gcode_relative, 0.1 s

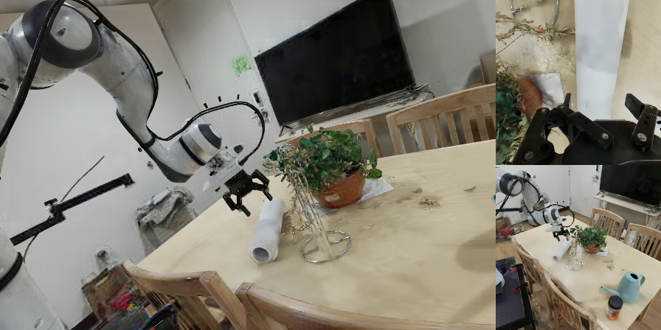R 576 221 84, 21 -21 -95, -67 69 -30, 84. Camera 167 -559 422, 47 86 -22, 76 -52 -40

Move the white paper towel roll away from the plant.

G91 G1 X0.8 Y-1.4 Z-5.4
